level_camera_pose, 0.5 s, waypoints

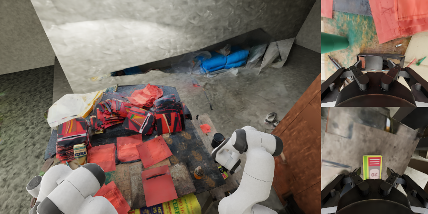R 502 1302 599, -12 99 -7, -87 -14 -47, 85. L -616 1140 326, 0 100 0, 45 0 -89, 85. Camera 1194, 0 69 73, 100 0 0
R625826400488599493413486453085 L346785332500600500545500411085

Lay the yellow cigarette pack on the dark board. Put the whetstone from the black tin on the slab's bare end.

R626827401488599493413486453085 L344789331500600500544500410085
